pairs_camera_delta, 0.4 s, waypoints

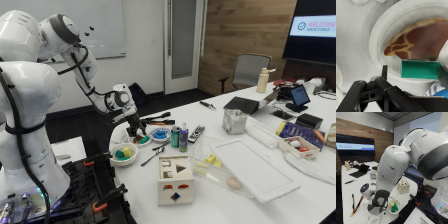R -165 159 1072, 32 92 22, 50 -36 79, 75. Camera 655, 0 -90 -45

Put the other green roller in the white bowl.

position x=+4 y=+7 z=+12 rotation rx=+1.1 ry=-0.7 rz=-1.2 grip=-1
